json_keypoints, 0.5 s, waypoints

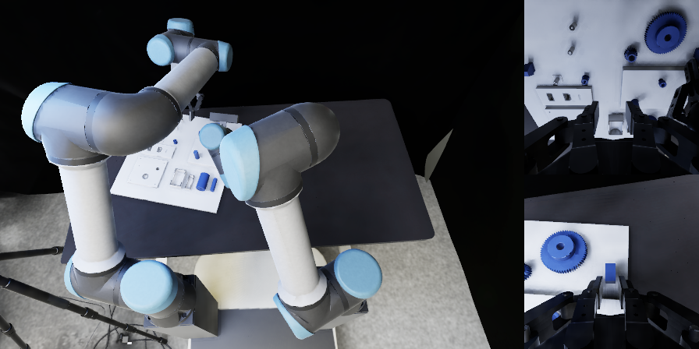R 543 68 35, 55 -11 -83, -19 -98 0, 19. L 587 213 135, -41 11 -90, -26 -97 0, 32. Camera -166 -8 1007, 49 -3 -87, -6 -100 0
{"right": {"points": [476.9, 81.0, 134.6, 546.4, 87.5, 35.0, 538.9, 48.9, 35.1]}, "left": {"points": [636.9, 199.1, 243.0, 580.6, 187.6, 134.5, 593.8, 237.4, 134.6]}}

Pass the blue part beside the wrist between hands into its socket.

{"right": {"points": [477.5, 81.0, 138.3, 545.1, 78.3, 38.7, 541.2, 58.2, 38.7]}, "left": {"points": [636.6, 199.3, 242.8, 580.4, 187.7, 134.4, 593.7, 237.7, 134.4]}}
